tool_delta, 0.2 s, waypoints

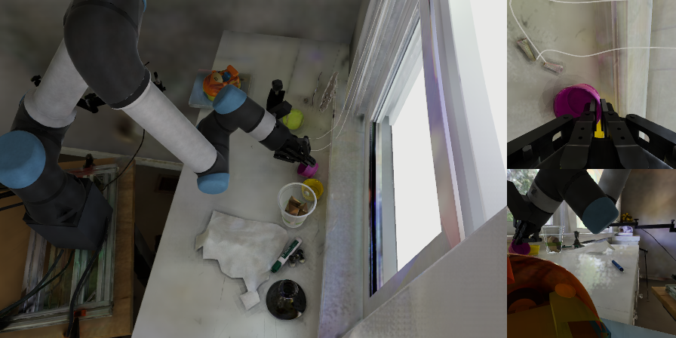R 149 866 557, 75 62 -23, 59 -78 -18, 5. Camera 933, 0 85 52, 100 0 0

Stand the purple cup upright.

R499481468571514480496
